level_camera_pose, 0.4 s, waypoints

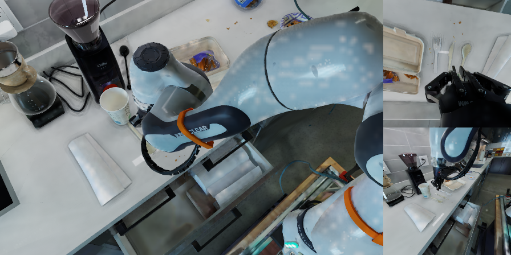R -123 743 399, -14 98 13, -73 -1 -69, 16. Camera 836, 0 89 45, 100 0 0
R469686350486598513427499431016

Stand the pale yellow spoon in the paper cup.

R459688347487598516423500436016
